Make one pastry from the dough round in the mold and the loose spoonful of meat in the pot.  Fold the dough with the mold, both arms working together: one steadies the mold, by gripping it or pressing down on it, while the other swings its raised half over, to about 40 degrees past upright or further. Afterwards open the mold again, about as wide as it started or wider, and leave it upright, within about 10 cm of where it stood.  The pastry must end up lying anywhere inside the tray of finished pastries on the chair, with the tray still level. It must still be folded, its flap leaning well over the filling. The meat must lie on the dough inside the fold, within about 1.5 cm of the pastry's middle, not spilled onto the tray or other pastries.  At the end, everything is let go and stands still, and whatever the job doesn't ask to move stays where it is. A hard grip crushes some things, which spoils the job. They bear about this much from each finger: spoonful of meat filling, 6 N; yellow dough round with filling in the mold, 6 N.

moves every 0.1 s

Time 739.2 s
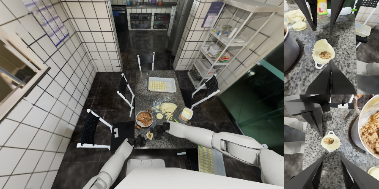C554 R531742308458590496491500600045e619625256 L516753297581553526531500405000e445649209 E500553

L510501496
L507501497
L505502498
L504504500
L506505500
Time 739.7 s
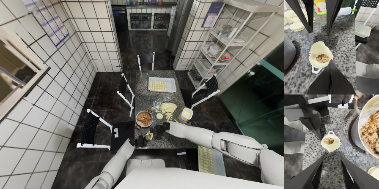C554 R531742308458590496491500600045e619625256 L519754296581553526531499405000e447650209 E500553

L506504500
L506502502
L504502502
L502502501
hold
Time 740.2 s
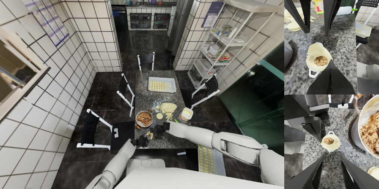C554 R531742308458590496491500600045e619625256 L522755296581553526531499405000e449650211 E500553

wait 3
L500500502
L499500503
L499500506
L499500507
L499500507
